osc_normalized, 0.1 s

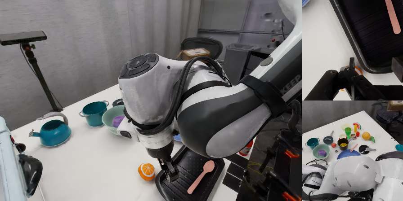R 469 338 84, -5 -21 -98, -90 44 -5, 62. Camera 317 569 496, 56 -63 -53, -76 -65 -2

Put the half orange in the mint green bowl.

[0.074, 0.026, 0.022, 0.064, -0.019, -0.092, -0.90]
